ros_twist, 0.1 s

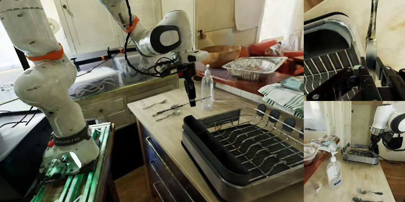R 484 46 190, 12 -13 -98, 18 98 -11, 20. Camera 284 -546 509, 5 90 -43, 99 -11 -11

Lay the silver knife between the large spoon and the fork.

twist: {linear: {x: -0.015, y: 0.141, z: -0.043}, angular: {x: 0.05, y: 0.06, z: 0.19}}
gripper: {position: 0.000}
